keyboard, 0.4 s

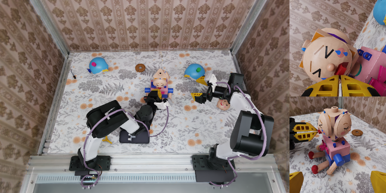R 236 774 484, -86 27 42, 43 -1 90, 81. L 47 816 494, 35 -1 94, 47 87 -16, 0. Camera 958, -2 87 49, 100 3 0

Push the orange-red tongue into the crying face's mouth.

R> x1 L> a2 w2 q1
